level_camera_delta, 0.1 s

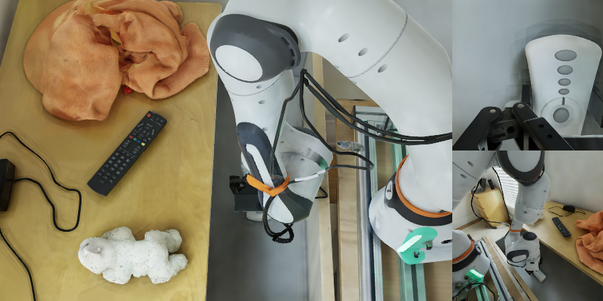R 79 1242 544, 2 100 0, -100 2 1, 57. Camera 1033, 0 88 48, 100 0 0

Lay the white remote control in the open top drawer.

R500500500500500500522
